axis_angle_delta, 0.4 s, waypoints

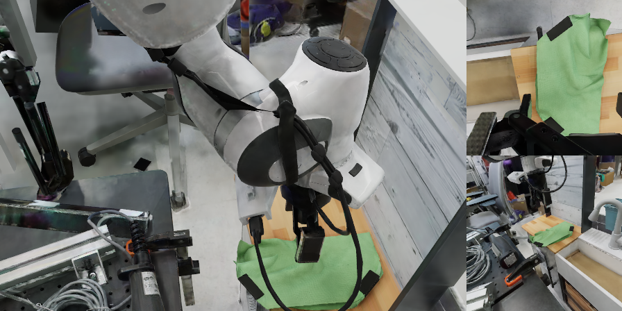R 518 116 185, 0 0 -100, 4 100 0, 88. Camera 366 -267 814, 9 66 -74, 99 -13 0

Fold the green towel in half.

done
